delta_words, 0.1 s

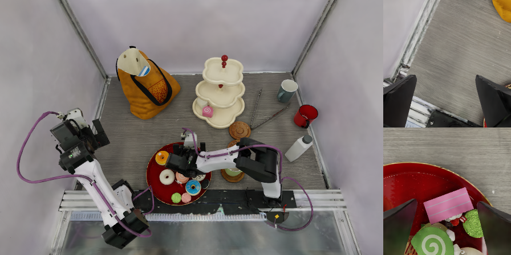R -44 917 395, -1 56 83, 100 -2 3, 86. L -421 719 367, -32 64 70, 91 0 41, 86. Camera 963, -4 86 50, 100 4 0

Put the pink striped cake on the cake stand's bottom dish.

R right 1 down 17 tipnear 1 tipleft 1 open 1 L open 1
